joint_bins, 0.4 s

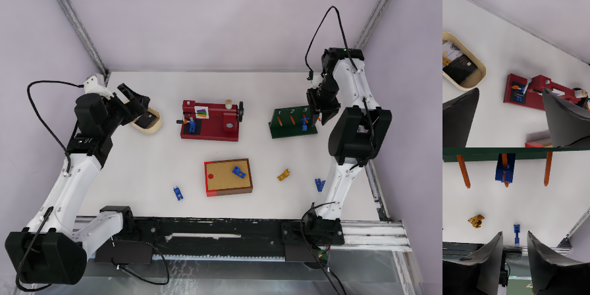R joints -5 118 112 -84 -1 -12, 360 -344 158, 2 1 -100, 12 -99 0, 28. L joints 0 57 45 -6 5 -30, 344 273 259, 95 -9 -30, 8 -86 51, 82. Camera -147 -22 874, 48 2 -88, 2 -100 -1

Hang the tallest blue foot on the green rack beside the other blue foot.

128 128 128 128 128 128 86 128 128 128 128 128 128 255
